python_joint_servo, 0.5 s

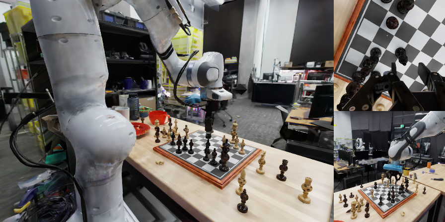R joints 2 -7 -2 -139 0 134 59, 476 -2 110, 1 0 -100, 86 51 1, 39. Camera -109 -381 387, 65 72 -24, 75 -67 0
arm.servo_j([0.035, -0.119, -0.042, -2.432, -0.007, 2.342, 1.036])
arm.gripper.move(0.039)

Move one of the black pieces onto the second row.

arm.servo_j([0.037, -0.061, -0.043, -2.459, -0.011, 2.422, 1.038])
